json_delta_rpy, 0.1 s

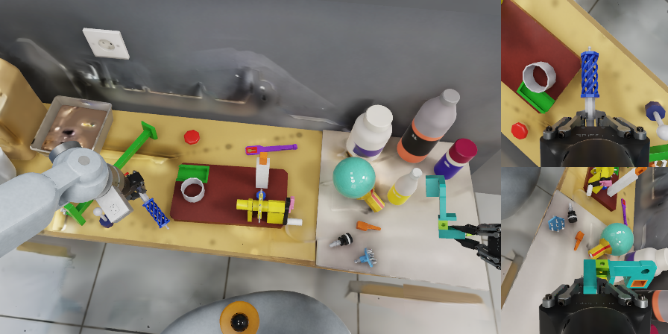R 246 -500 163, 60 33 -73, 79 -8 61, 20. L 534 174 81, 26 -16 -95, -35 90 -25, 16. Camera 84 -4 991, 45 -10 -89, -23 -97 0

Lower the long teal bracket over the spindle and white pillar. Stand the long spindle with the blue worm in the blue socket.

{"right": {"position": {"x": 5.2, "y": 5.2, "z": 4.7}, "rotation": {"roll": -2.2, "pitch": -0.1, "yaw": 1.5}, "grip": 0.00}, "left": {"position": {"x": 3.1, "y": -3.7, "z": 4.1}, "rotation": {"roll": 0.4, "pitch": -2.8, "yaw": -0.8}, "grip": 0.00}}
